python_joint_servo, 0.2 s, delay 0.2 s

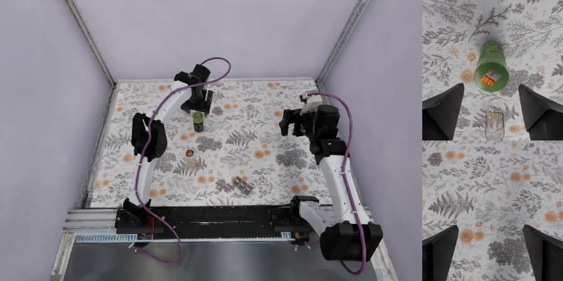R joints -3 53 49 -24 -14 -4, 307 -281 242, 87 19 -46, 19 -98 -4, 87. L joints -28 129 124 -64 -6 -15, 440 87 135, 37 -7 -93, -20 -98 -1, 73. Camera -196 25 966, 51 0 -86, -1 -100 -1
right.servo_j([-0.054, 0.924, 0.850, -0.418, -0.240, -0.069])
right.gripper.move(0.087)
left.servo_j([-0.490, 2.260, 2.166, -1.122, -0.107, -0.260])
left.gripper.move(0.073)

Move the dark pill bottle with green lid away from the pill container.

left.servo_j([-0.486, 2.251, 2.100, -1.060, -0.095, -0.251])
left.gripper.move(0.068)
